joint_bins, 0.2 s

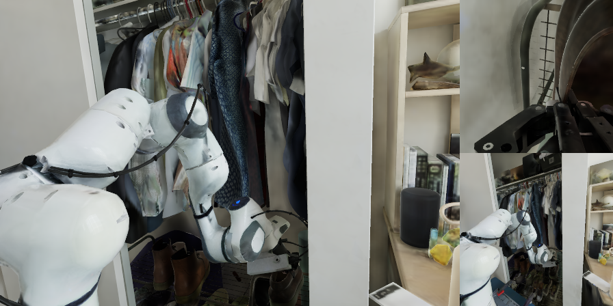R joints 16 57 -22 -116 7 197 -13, 650 -118 -93, 44 -27 -85, -12 93 -36, 6. Camera -150 -413 481, 83 53 -17, 53 -85 -7

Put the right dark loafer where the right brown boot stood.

126 142 130 142 129 129 131 0
